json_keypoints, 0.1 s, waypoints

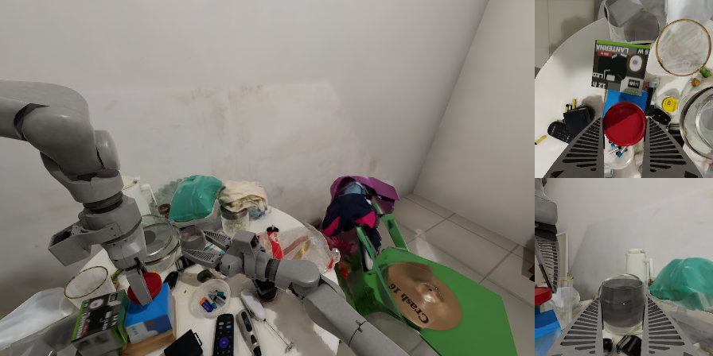R 506 243 152, 37 93 0, 93 -37 0, 69. L 357 316 171, 1 0 -100, 86 52 1, 69. Base. Camera 42 23 642, 87 0 -50, 0 -100 -1
{"right": {"points": [461.4, 131.6, 151.7, 464.3, 259.6, 151.8, 547.2, 226.7, 151.5]}, "left": {"points": [355.3, 315.6, 291.1, 394.8, 338.9, 171.6, 318.5, 292.9, 170.6]}, "base": [0.0, 0.0, 0.000]}

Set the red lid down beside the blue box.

{"right": {"points": [461.5, 131.5, 151.0, 483.5, 251.9, 151.3, 528.4, 233.9, 151.0]}, "left": {"points": [352.4, 314.1, 244.9, 386.7, 334.5, 125.1, 319.2, 293.8, 124.8]}, "base": [0.0, 0.1, 0.000]}
